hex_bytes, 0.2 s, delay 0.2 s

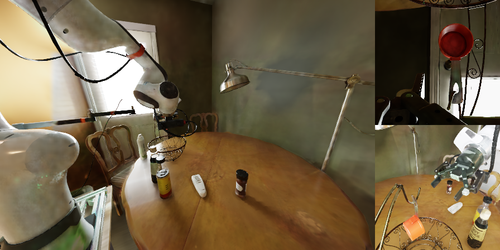R -154 146 685, -25 50 83, -96 0 -29, 88. Camera 466, -2 27 96, 100 6 0

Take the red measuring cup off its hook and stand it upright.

83980A95882F7F281F00F
